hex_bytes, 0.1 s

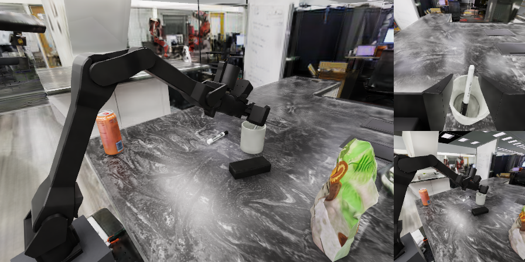R 179 250 620, 71 43 56, 62 -1 -79, 37. Camera 388, -2 45 89, 100 4 0

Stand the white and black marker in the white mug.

7FF7F88058058027D08E9
